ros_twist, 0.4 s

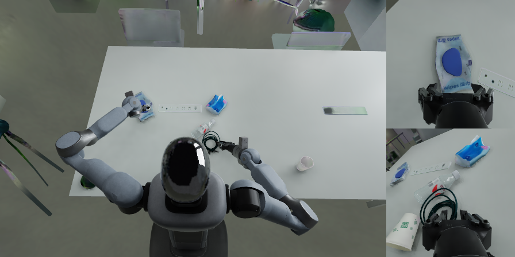R 439 -172 30, 59 48 -65, 27 -87 -40, 32. L 611 316 86, 43 4 -90, 36 -92 13, 88. Camera -178 -23 1343, 47 1 -88, 2 -100 0

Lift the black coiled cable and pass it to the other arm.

right_twist: {linear: {x: 0.015, y: 0.013, z: -0.017}, angular: {x: 0.00, y: -0.01, z: 0.00}}
right_gripper: {position: 0.008}
left_twist: {linear: {x: -0.157, y: -0.171, z: 0.125}, angular: {x: -0.21, y: -0.53, z: 0.04}}
left_gripper: {position: 0.058}
